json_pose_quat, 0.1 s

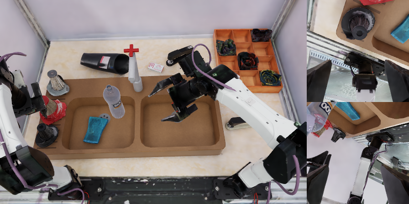R 223 -16 246, 10 62 -78, -77 -45 -46, 86. L 194 417 234, 17 14 -97, 43 -90 -6, 86. Camera -167 -31 964, 49 4 -87, 0 -100 -5
{"right": {"position": [0.223, -0.016, 0.246], "rotation": [0.318, -0.845, 0.419, 0.098], "gripper": 0.086}, "left": {"position": [0.194, 0.417, 0.234], "rotation": [0.052, -0.970, -0.215, -0.100], "gripper": 0.086}}

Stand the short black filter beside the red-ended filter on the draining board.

{"done": true}
